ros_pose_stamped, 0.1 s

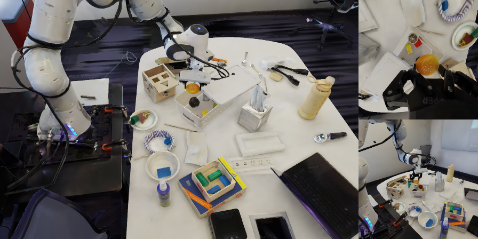R 554 155 194, -1 7 -100, -96 28 3, 70. Camera 353 -753 1087, 9 62 -78, 99 -14 0
pose: {position: {x: 0.5541, y: 0.1548, z: 0.1939}, orientation: {x: -0.598, y: 0.801, z: 0.031, w: 0.017}}
gripper: {position: 0.0703}

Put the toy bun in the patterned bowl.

pose: {position: {x: 0.5545, y: 0.1527, z: 0.1917}, orientation: {x: -0.597, y: 0.802, z: 0.030, w: 0.018}}
gripper: {position: 0.0303}
